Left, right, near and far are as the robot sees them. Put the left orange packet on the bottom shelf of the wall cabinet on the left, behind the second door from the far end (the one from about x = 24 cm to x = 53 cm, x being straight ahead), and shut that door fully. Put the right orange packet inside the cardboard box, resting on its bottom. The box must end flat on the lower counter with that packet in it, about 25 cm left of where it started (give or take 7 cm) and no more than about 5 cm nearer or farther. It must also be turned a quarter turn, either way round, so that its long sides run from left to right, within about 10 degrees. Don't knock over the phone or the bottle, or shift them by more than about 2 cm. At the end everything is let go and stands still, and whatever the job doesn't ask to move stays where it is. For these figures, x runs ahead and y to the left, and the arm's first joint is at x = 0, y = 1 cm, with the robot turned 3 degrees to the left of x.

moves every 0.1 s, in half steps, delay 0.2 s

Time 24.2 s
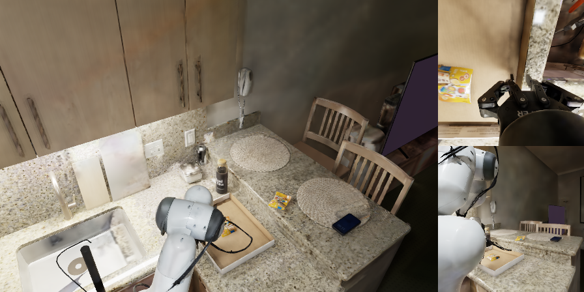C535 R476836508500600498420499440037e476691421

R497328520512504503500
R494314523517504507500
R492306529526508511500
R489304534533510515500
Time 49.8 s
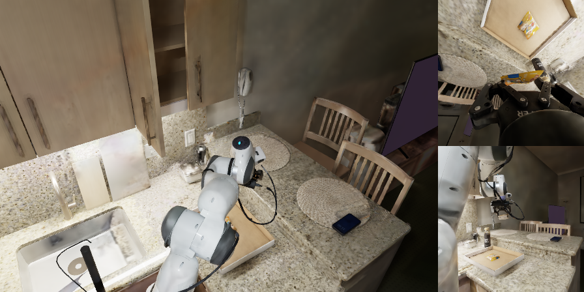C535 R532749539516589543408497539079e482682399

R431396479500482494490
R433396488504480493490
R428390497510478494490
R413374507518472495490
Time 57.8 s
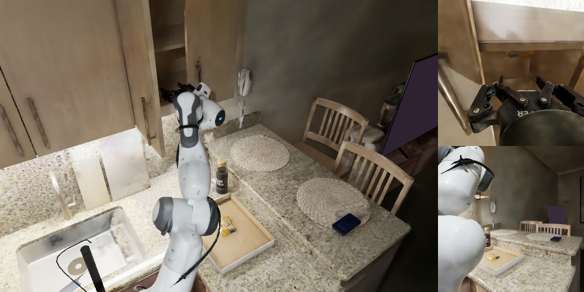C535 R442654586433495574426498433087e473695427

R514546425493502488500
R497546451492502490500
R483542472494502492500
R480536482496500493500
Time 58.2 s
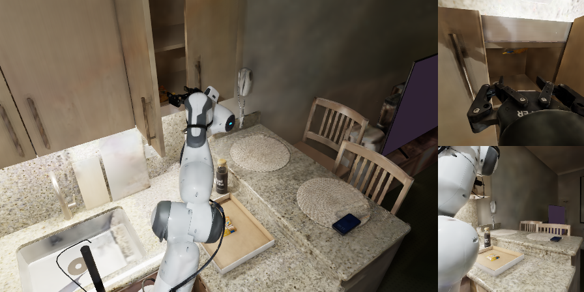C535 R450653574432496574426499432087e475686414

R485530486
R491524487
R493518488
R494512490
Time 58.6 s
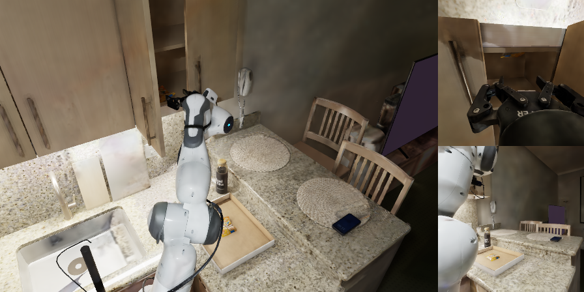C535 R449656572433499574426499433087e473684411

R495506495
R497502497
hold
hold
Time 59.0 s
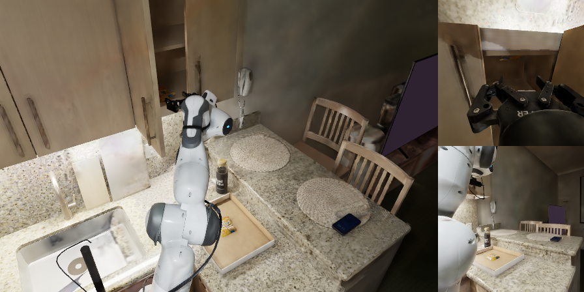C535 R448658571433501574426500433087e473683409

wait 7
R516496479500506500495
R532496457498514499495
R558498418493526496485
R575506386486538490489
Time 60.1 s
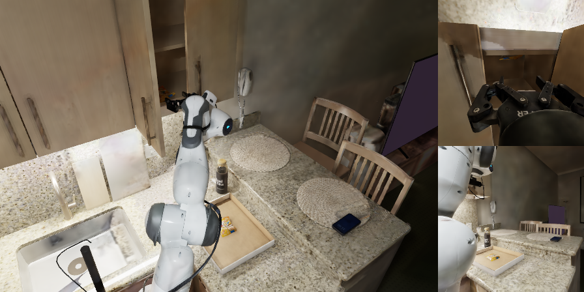C535 R449657570433499574426500433084e471682407

R586514360481548485480
R593522343476556483489
R587524327473562484482
R577522316474564489491
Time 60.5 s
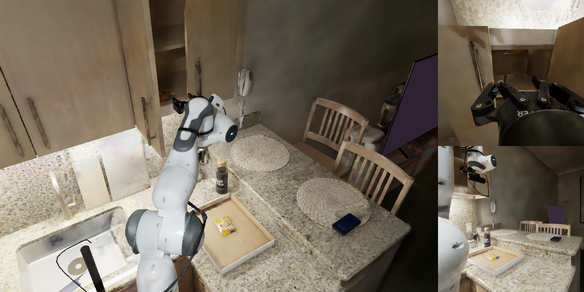C535 R459654557443500582418499443065e458676394

R549520304475564491486
R526520298476562496494
R491524298478560498494
R468524300478560498500
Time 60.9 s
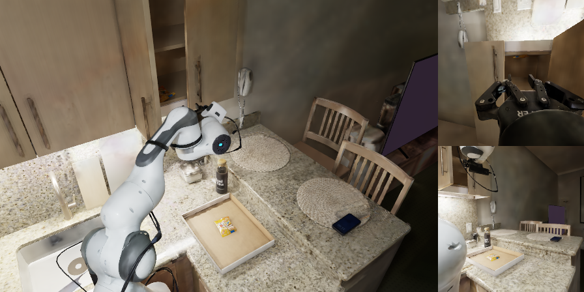C535 R470654534467513594406500467047e430678377

R447524307480558499500
R438520311484556500500
R422514331485554502500
R409510349487550503500
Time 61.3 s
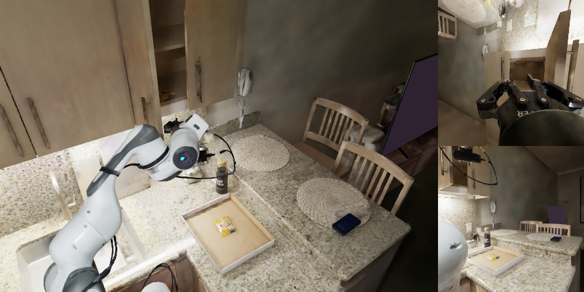C535 R464655509492524597400501491043e405692362

R396502395491544502500
R389492434495538503500
R390486476499532502500
R396478509501528502500
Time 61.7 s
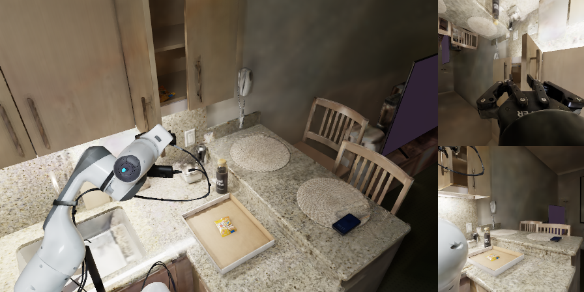C535 R446655490511531595401501511043e388713354

R427480546501524502500
R458482571501520502500
R499490581500516500500
R525490582502512501500
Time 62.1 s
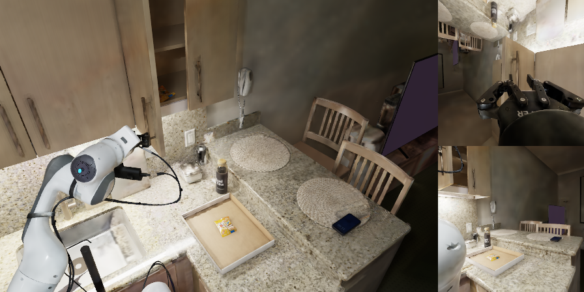C535 R429656490520531593402501520043e382723355

R527480559503506503500
R517470536507502504500
R505462518507500504500
R497460510510500503500
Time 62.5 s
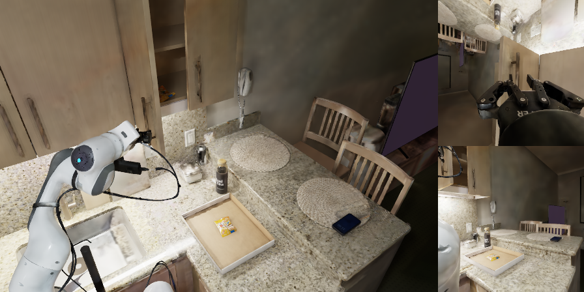C535 R430660500525534591403503526043e381723364

R496462507508500502500
R496464505508500502500
R498472506506500502500
R501482504
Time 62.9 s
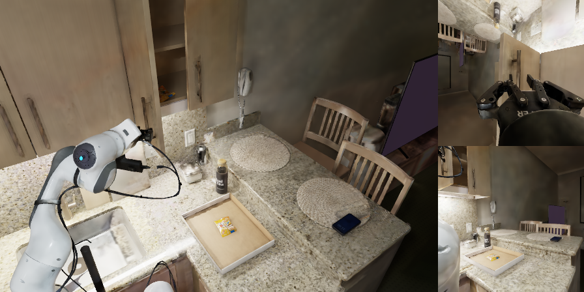C535 R431658501525533591403502526043e381721365

R501492502
hold
hold
R499504498
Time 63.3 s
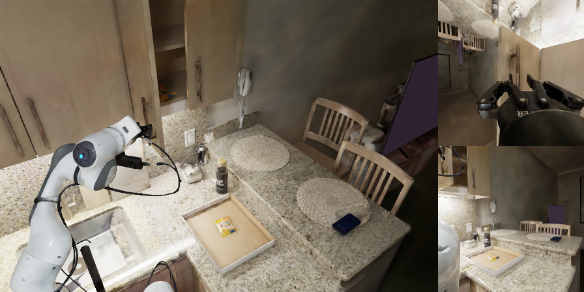C535 R431655502524531592403500526043e382720365

R499504498
R499504498
R499504498
hold
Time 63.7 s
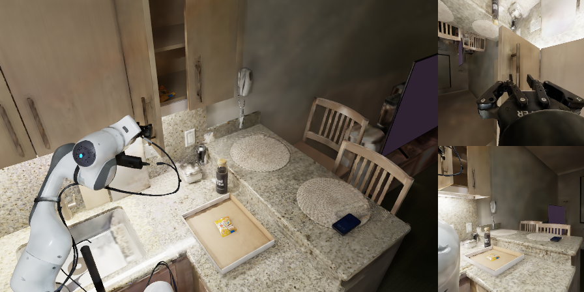C535 R431655502525531592403500526043e382719365

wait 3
R517506515
R528508533
R543512549
R554512558
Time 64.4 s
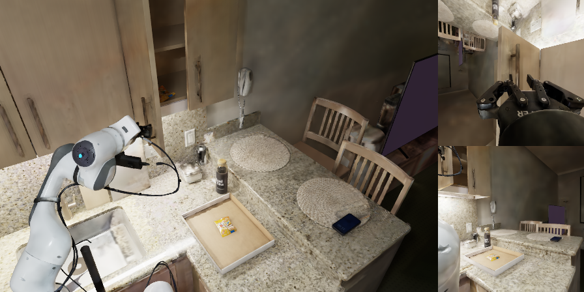C535 R431655503525531592403501526043e382719365

R564506563500494500500
R569502565501490498500
R571496565501486498500
R571492565501484498500
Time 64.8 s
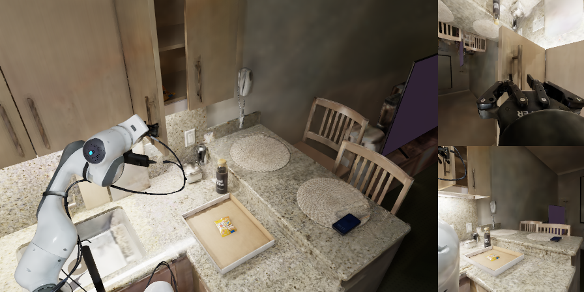C535 R437658509525531592404500527043e384715368

R566488568500482500500
R562486569502480499500
R557484574502480499500
R556484577502480499500
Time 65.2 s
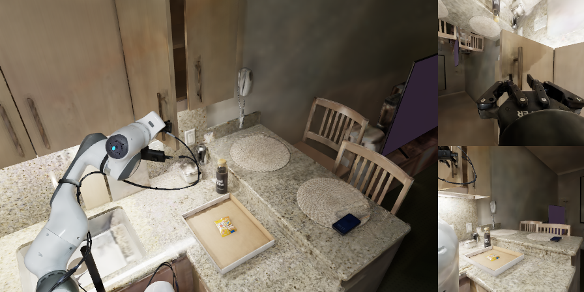C535 R446659517520532593402500521043e389707372

R553482581502480499500
R550482582502480499500
R545480585503480497500
R543480586503480497500
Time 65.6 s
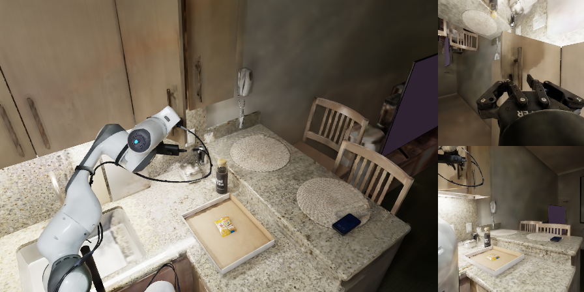C535 R453659526512532594401499513043e396698376

R538478589505480497500
R535478591504480499500
R531478591504480499500
R527478590505480497500
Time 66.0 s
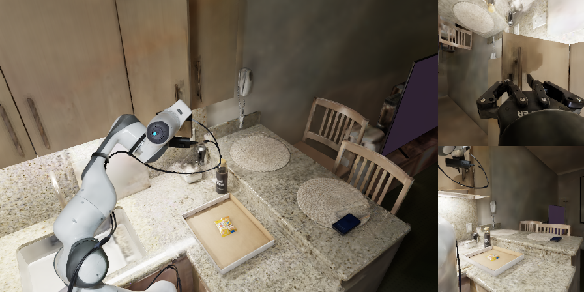C535 R459660537505533594400500506043e405691383

R523476591505480497500
R519476590507480498500
R514476591507480498500
R511476588505480497500
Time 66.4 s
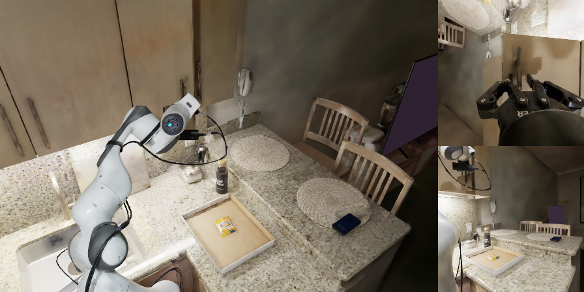C535 R462660549498533594400499498043e415686392

R507476587505480497500
R503476586505480497500
R498476582503480497500
R494480581504482495500
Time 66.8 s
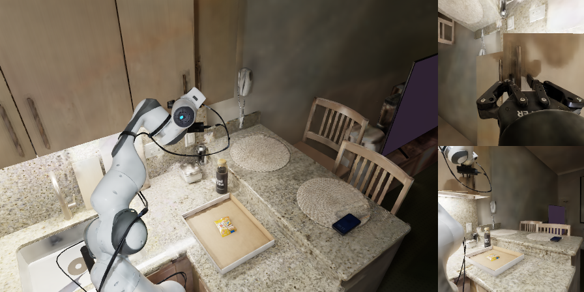C535 R462660562490532594401498490043e426684401

R487486584502480494500
R481494586500480494500
R480502580497482495500
R484512574498486493500
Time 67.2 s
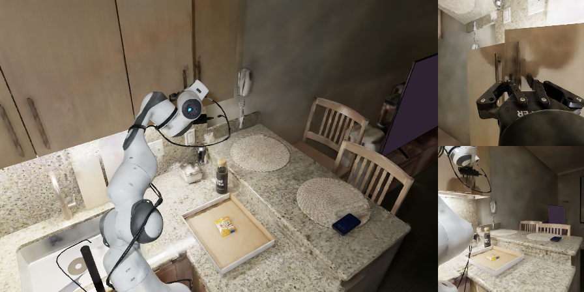C535 R461656573482530594402498482043e434685412

R486522565496492493500
R489528557496494493500
R491528549495498495500
R493530542493498496500
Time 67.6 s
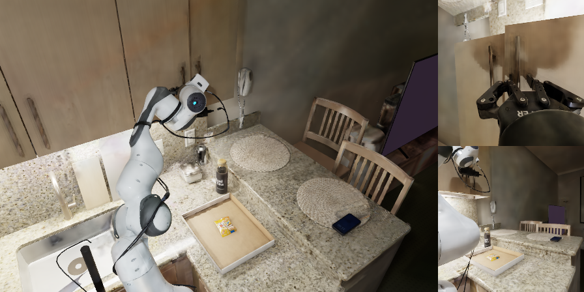C535 R458653580476528593403499475043e439690421

R496530538493498496500
R498530537493498496500
R502530532495498496500
R505530528494498498500
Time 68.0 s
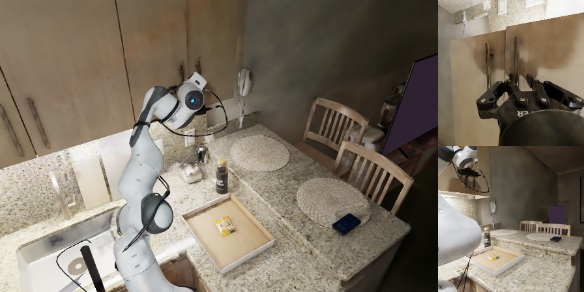C535 R456653584476528593403500475043e439692425

R506532524494498498500
R506530522494498498500
R507530521494498498500
R507530521494498498500
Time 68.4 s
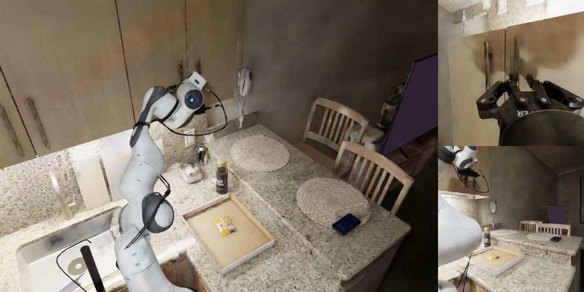C535 R455653585476528593403500475043e440694427

R509528519495500496500
R508520515
R501512511
R500500500
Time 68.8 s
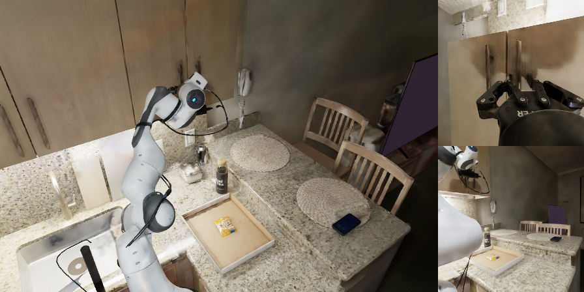C535 R456656586475530592404500474044e441695428

R500500500
hold
hold
hold
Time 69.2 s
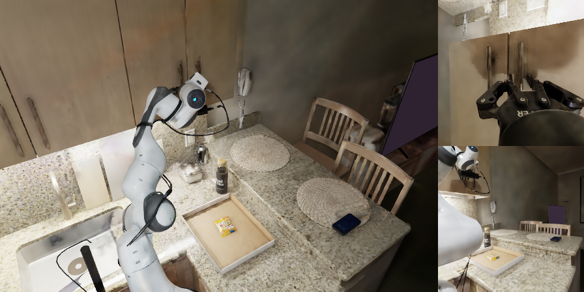C535 R457657587475531592403500474044e441695429

R503494480
R509486459
R516478434500500500509
R523472409499500502509
R531470388499498504528
R536476375499496504520
R537492381499494504532
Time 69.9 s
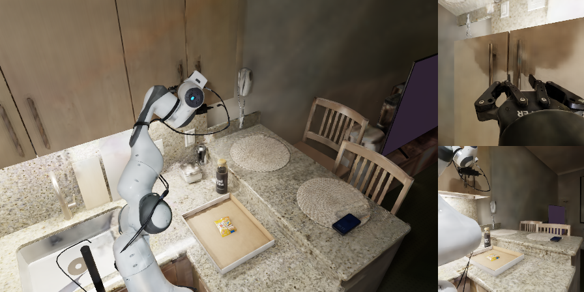C535 R458652581478531592403502476054e439692424

R535508395498492506523
R529532433496494505514
R522548467496494505505
R517558490495496503500
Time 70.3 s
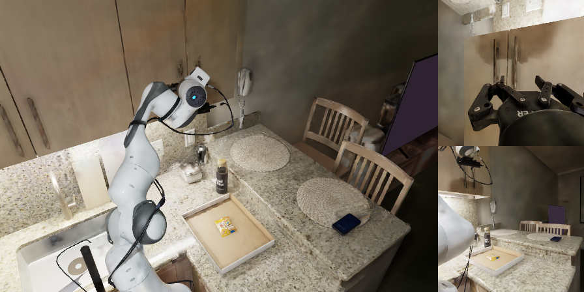C535 R461641564477529593403502476085e437683410

R516558500
R516552502
R516546500
R511540499
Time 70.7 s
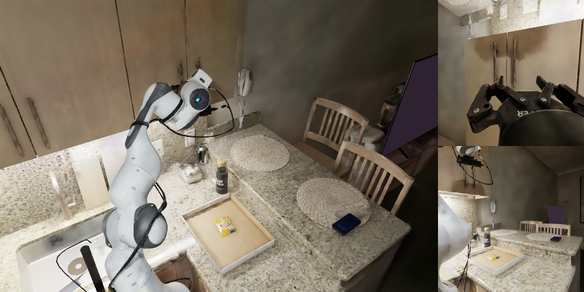C535 R462643561476529592403500474088e437681405

R505532497
R501520498
R498510499
hold
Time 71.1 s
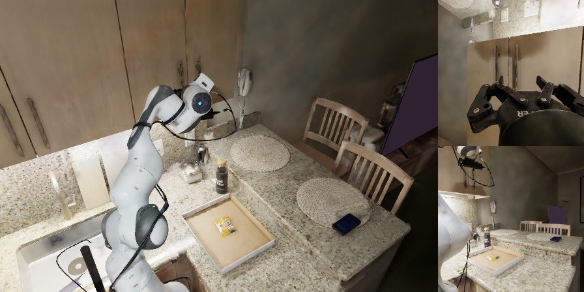C535 R464647561476531592403500474088e438680404

hold
hold
hold
hold
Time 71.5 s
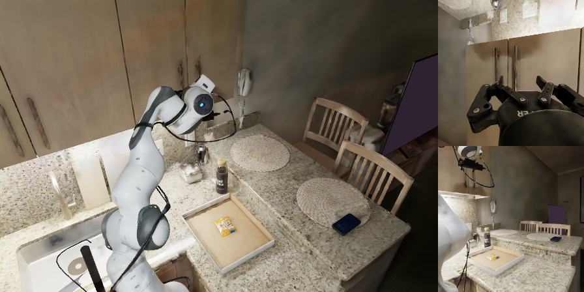C535 R463648561474531592404500473088e439680403

hold
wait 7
R504498501
R506500500
R504500501
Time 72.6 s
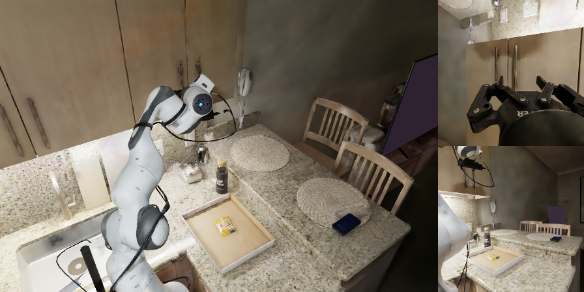C535 R463648561475531592404500473088e438680403

done
